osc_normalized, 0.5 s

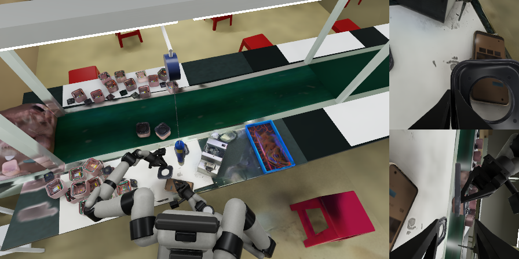R 271 97 119, 62 74 -28, 20 20 96, 39. L 381 176 93, -11 -77 -63, -97 -4 23, 5. Camera -82 -20 1304, 51 3 -86, 8 -100 2

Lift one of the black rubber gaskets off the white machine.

[0.020, -0.014, 0.002, -0.009, -0.003, -0.013, 0.11, 0.001, 0.004, -0.002, 0.000, 0.000, 0.000, 1.00]
